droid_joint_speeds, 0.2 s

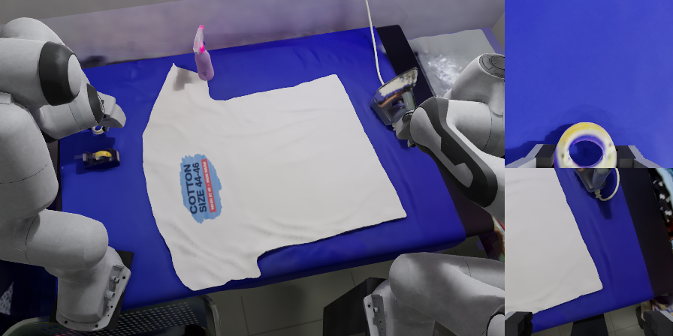R joints 1 -38 1 -158 1 120 45, 330 -402 312, -1 0 -100, 2 -100 0, 78. L joints -2 25 12 -143 -23 167 76, 434 521 34, -1 0 -100, 0 -100 0, 39. Camera -179 -12 1154, 43 3 -90, 11 -99 2

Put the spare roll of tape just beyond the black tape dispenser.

[0.00, 0.00, 0.00, 0.00, 0.00, 0.00, 0.00, 0.00, 0.06, 0.01, -0.06, -0.06, -0.04, 0.07, 0.05, 1.00]
